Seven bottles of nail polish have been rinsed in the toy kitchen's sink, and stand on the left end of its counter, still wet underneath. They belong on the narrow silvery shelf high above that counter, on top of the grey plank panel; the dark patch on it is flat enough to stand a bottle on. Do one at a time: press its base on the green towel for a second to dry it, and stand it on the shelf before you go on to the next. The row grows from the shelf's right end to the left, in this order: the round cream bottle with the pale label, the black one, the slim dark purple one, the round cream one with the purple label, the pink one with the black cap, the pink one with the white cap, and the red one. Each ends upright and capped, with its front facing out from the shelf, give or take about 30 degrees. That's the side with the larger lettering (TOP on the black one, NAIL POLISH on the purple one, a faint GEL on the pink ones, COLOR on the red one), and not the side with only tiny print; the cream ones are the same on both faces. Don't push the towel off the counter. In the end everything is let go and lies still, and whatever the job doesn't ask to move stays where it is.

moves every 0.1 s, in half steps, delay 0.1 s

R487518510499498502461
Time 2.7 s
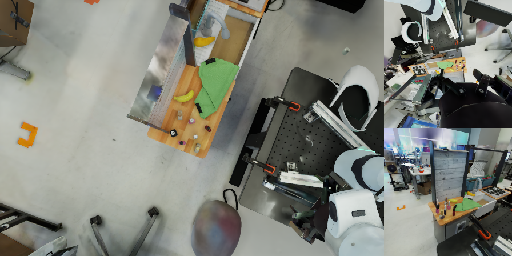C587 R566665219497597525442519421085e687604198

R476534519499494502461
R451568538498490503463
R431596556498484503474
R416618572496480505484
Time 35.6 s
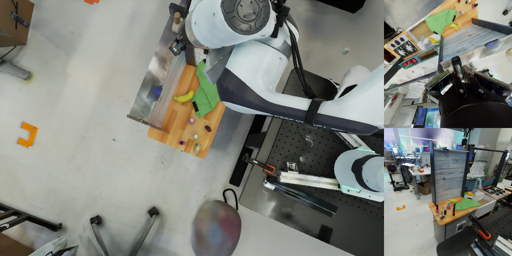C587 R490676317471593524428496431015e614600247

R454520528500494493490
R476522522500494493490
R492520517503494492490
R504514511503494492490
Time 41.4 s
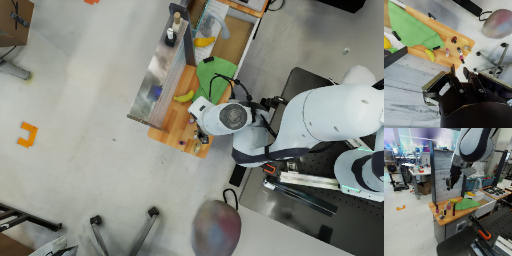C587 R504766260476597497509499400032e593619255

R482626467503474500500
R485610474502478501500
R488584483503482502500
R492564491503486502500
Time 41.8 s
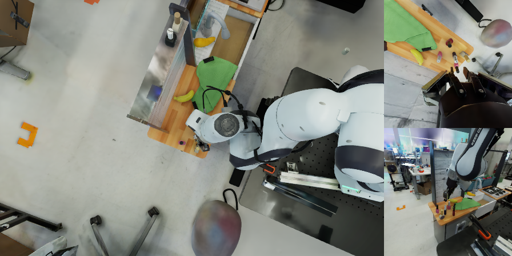C587 R504782253478597493521498402032e585630256

R493542502503492502500
R491524508503496502500
R490514513
R490512513
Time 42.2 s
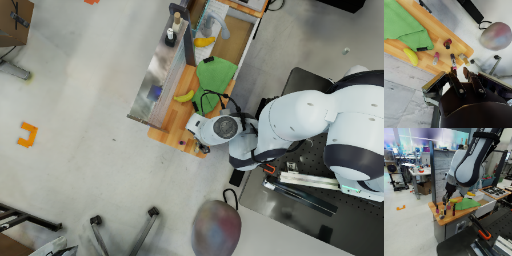C587 R504786252478597492524498403032e583634256

R492512511
R494512511
R494512508
R496510505
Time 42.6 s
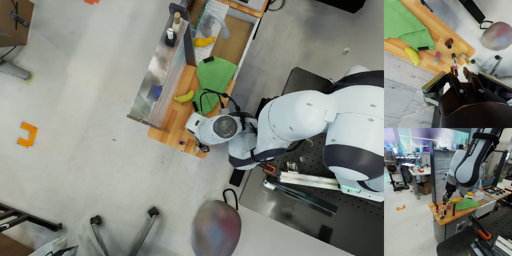C587 R503787253477597493525499403032e582635256

R496506502
hold
hold
hold
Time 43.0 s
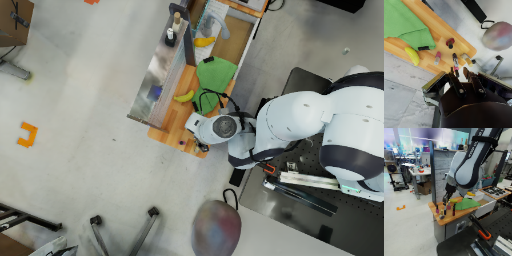C587 R503788254477597494525500403032e582636256

hold
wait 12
R500512500500500500507
R497526500500500500507
R497540500500500500505
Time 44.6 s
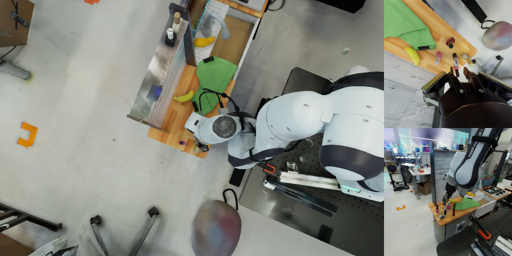C587 R503788254477597494525500403039e581637256

R494554501
R490560500
R488562499
R490554500
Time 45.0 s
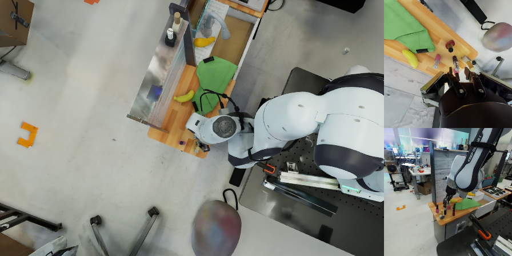C587 R504794254478597494525499403039e580640256

R490546500
R490532500
R489520502
R489514502
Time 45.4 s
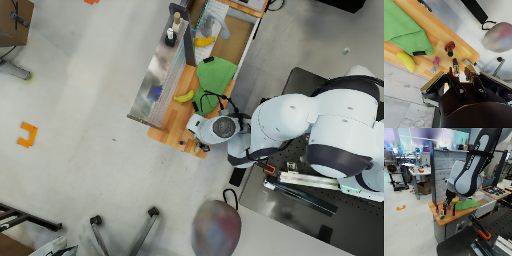C587 R504798253478597493525499403039e578644256

R489510502
R489510502
R492510501
R493510500
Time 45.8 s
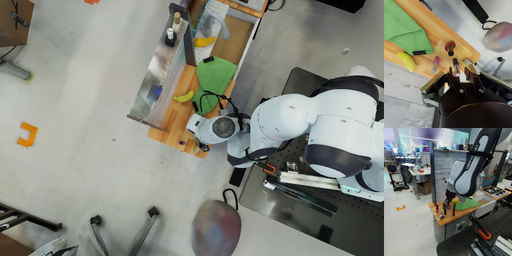C587 R504798254477597494525500403039e578645256

R496510499
R497506500
hold
hold
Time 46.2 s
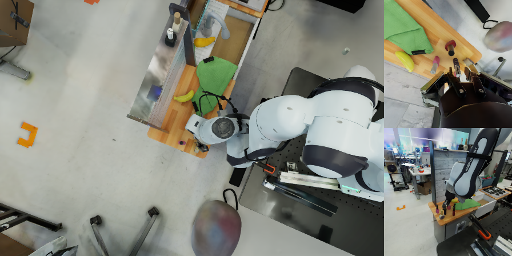C587 R503800254477597494525500403039e578646256

hold
hold
hold
hold
R503498500500500500461
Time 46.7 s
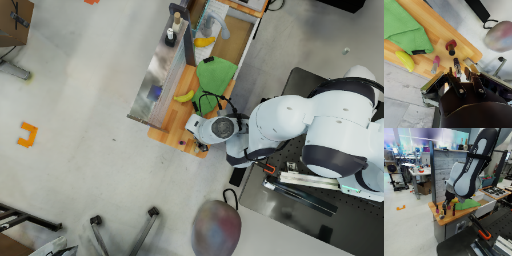C587 R503800254476597494525500403039e577646256

R503498500500500500461
R503498500500500500464
R503498500500500500474
R503498500500500500484
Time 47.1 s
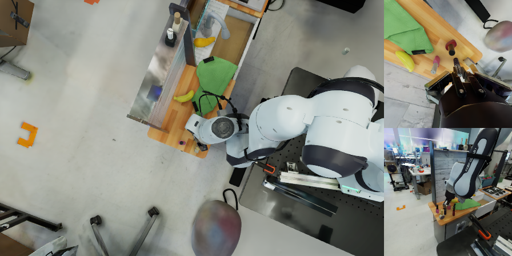C587 R503800254476597494525500403016e578646256

R503498500500500500484
R503498500500500500484
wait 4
R507476498
R512454497
R513414502
R511380508
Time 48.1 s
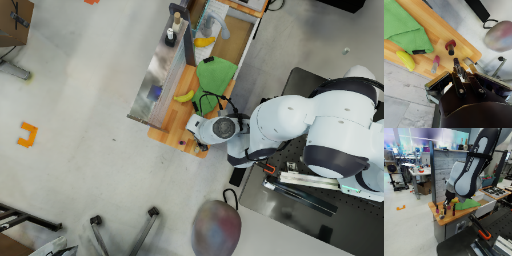C587 R503797254476597494525500403016e579642256

R518390549500520497490
R532414587499540494490
R546456625498558493490
R556490645498566493490
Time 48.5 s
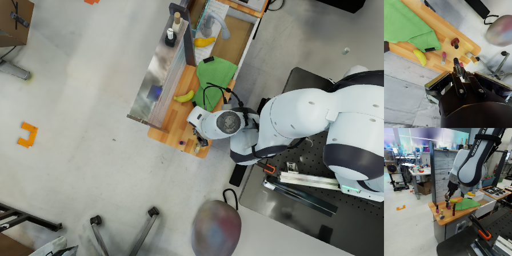C587 R504783265474596499510501401016e584633257

R557510650496570495490
R550516650495570496490
R534536621496560499490
R521556596497548500490
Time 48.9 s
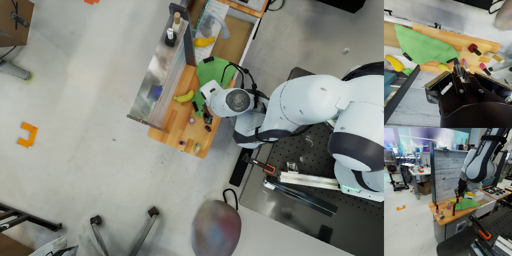C587 R514784288477597507475501403016e587633261

R502574554497530500490
R490588523499516502490
R486580505499508502490
R488570499
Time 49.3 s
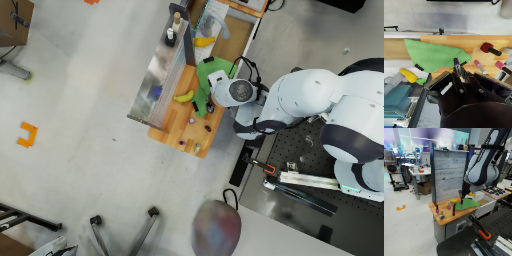C587 R517792294478597509464501407016e585638264

R490554500
R493544500
R492532504
R489522504
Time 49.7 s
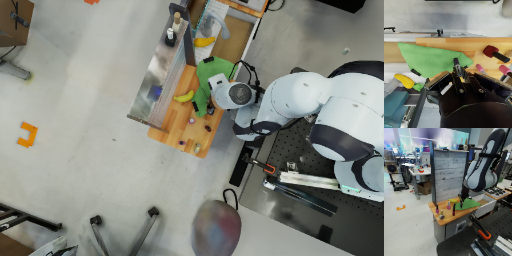C587 R518798293478597509464500407016e583643264

R489518504
R490518503
R490518503
R490518503
R492518501
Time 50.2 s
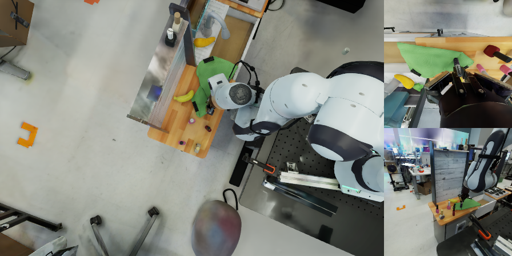C587 R517798294478597509463500407016e583643264

R494516501
R499514502
R502514501
R503514502
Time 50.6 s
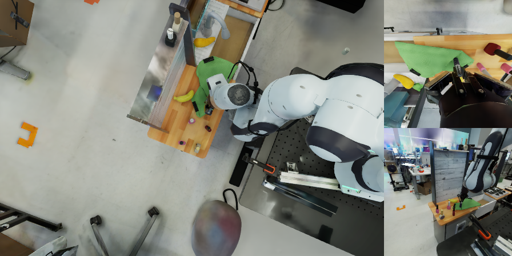C587 R516798294477597509462500407016e583643263

R503514502
R503514502
R503512502
R503512502
R503514502
R503514502
R503514502
R508492499
R515470496
R507424500
R503380502
R495336506
R492310507
R492300504496498495490
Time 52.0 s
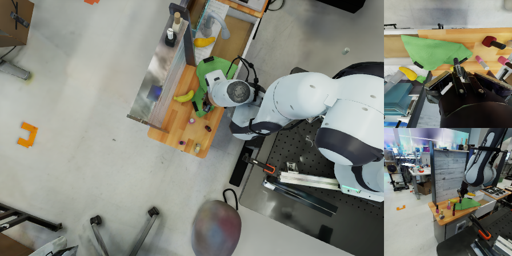C587 R511783297476596511462501408016e587634262

R494300501495498494490
R497306500495496496490
R497312500497494498490
R498316503498494499490
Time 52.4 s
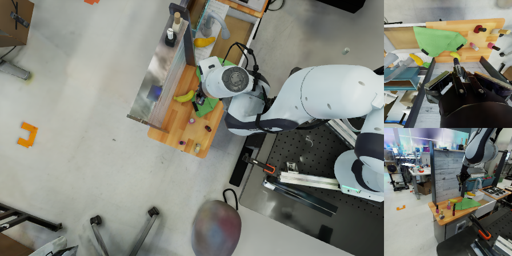C587 R504756300475596511460500408016e597618258

R496320505498494499490
R492320507498492499490
R488320509501492498490
R487320510501492498490
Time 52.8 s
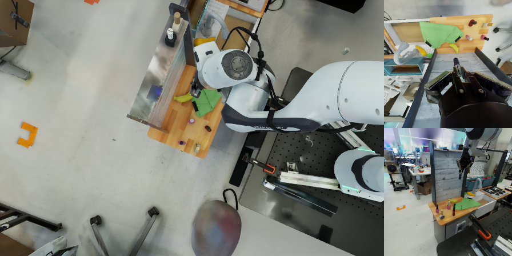C587 R500730302473596511460500408016e606608253

R488320509500492500490
R494320505498492499490
R499320504500492497490
R506324499501492496490
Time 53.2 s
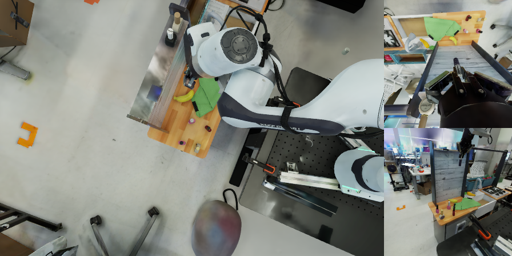C587 R495705304472595512460499408016e613601248

R510330497501492496490
R503352500498492496490
R495372504498494496490
R474416515498494496490
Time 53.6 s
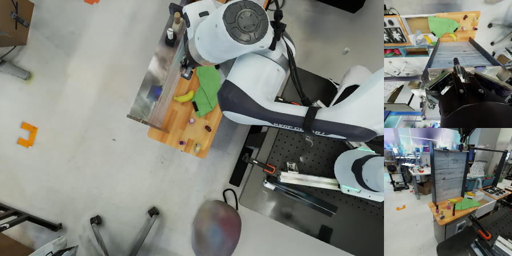C587 R494681305472595512460500408016e616598245

R455450524498492496490
R439484532498494496490
R430504537499494494490
R438516536499494494490
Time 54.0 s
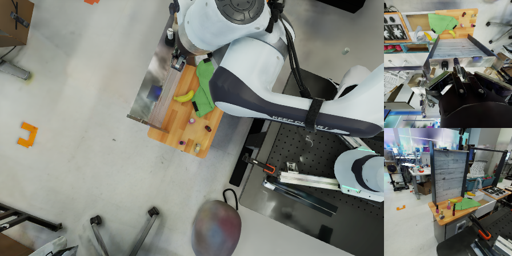C587 R487675307471595511461499408016e613601247

R450520533501494496490
R474520525502496494490
R490518520502496494490
R500512513504496495490
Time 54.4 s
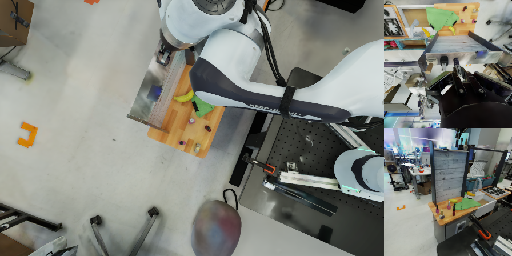C587 R480680311471595510462498408016e607606252

R506506509504498495490
R508502509504498495490
R507502508505498496490
R507504508505498496490
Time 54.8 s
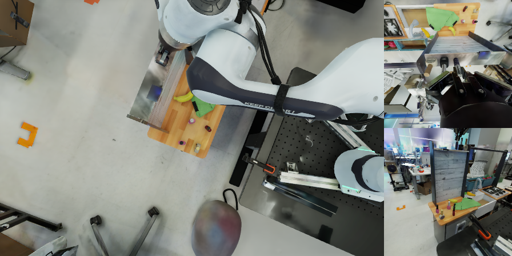C587 R480682311472596509462498407016e605608253

R507504508505498496490
R507502508
R507502508
R507502508
R507502508
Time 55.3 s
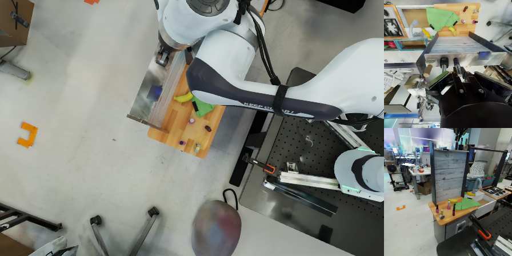C587 R479683311472596509463498407016e605608253

R508502506
R508502506
R506502505
R506502502
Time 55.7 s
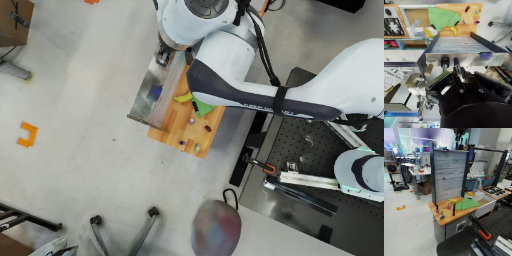C587 R480683312473596511463500407016e605608253

R506502502
R506502502
R506502502
R504502501
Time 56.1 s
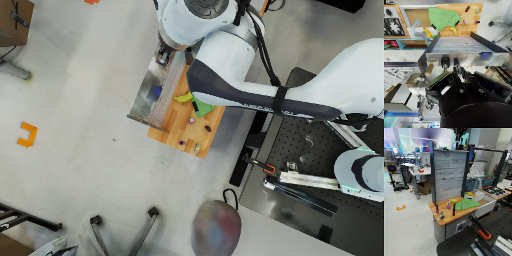C587 R480683312473596511463501407016e605608253

R506502499
R502502497
R504502495
R502502494
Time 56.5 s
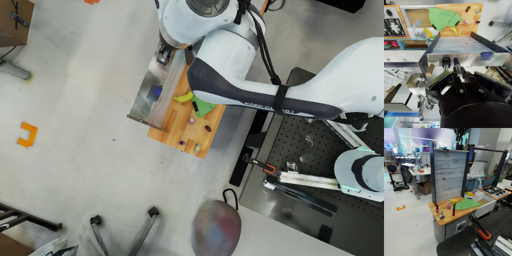C587 R480683312473596511463500407016e605608253

R502502494500498500514
R502502494500498500514
R502502497500498500514
R500496497499500502506
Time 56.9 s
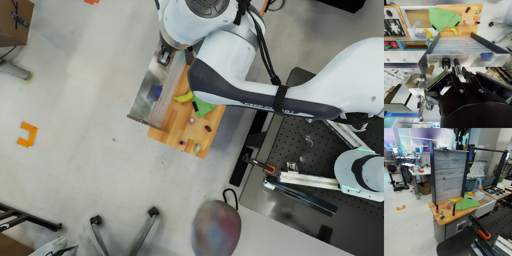C587 R481685312474596511463500407030e605608253

R494486501
R493484500
R493484500
R496488499
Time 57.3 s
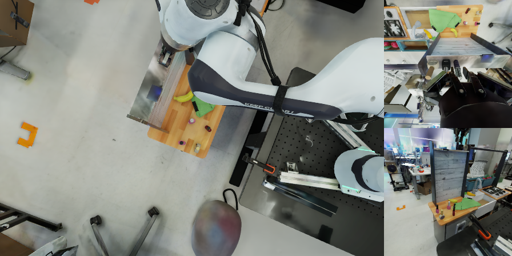C587 R481684312474596511463500407030e606607253

R496492499
R497496500
hold
R516492492
